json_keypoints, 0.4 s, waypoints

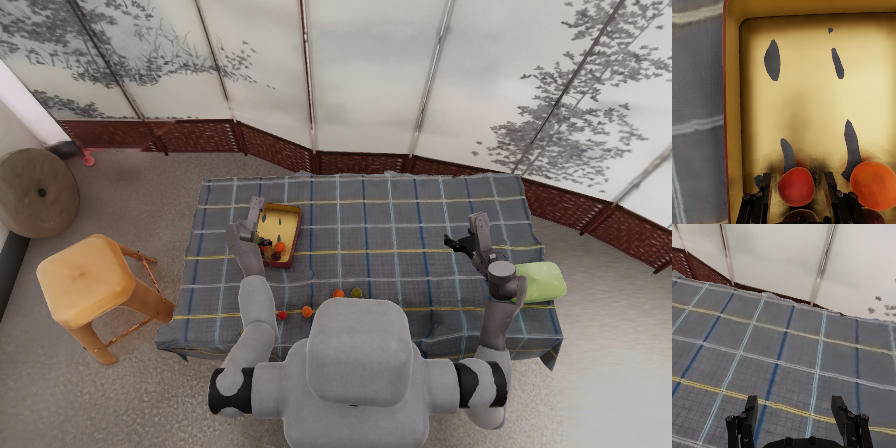R 471 -354 259, 80 17 -57, 23 -97 4, 70. L 571 301 28, 34 -6 -94, -17 -99 0, 47. Camera -103 32 1397, 48 -1 -88, -2 -100 -1
{"right": {"points": [374.5, -374.5, 327.8, 460.3, -310.6, 257.1, 481.4, -398.3, 261.0]}, "left": {"points": [529.8, 307.7, 140.9, 565.2, 267.4, 28.4, 576.3, 333.8, 28.3]}}

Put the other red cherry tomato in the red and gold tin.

{"left": {"points": [524.4, 306.2, 181.0, 559.4, 265.0, 68.7, 571.6, 331.2, 68.4]}}
